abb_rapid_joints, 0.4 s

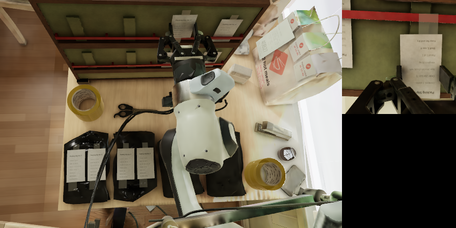R joints 21 94 82 -81 -128 179 33, 838 -154 386, 97 21 -15, -22 97 -5, 56. Camera 469 -108 899, 28 -9 -96, 14 -98 13
MoveAbsJ [21.2,94.3,81.6,-80.6,-128.3,179.3,33.2], vmax, fine, tool0;
g_MoveTo 56.1;

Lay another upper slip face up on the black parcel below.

MoveAbsJ [16.0,94.0,86.0,-88.2,-142.5,172.4,40.5], vmax, fine, tool0;
g_MoveTo 43.3;
